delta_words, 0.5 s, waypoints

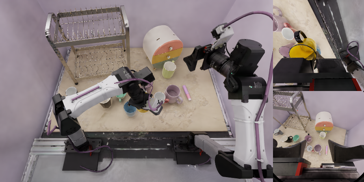R 250 437 416, -38 26 89, 92 1 39, 89. L 21 653 268, 37 91 -20, -50 1 -87, 5. Camera 858, 0 87 49, 100 -1 0

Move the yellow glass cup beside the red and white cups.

R right 0 L right 71 down 73 near 15 tipaway 2 cw 14 tipleft 2 close 5
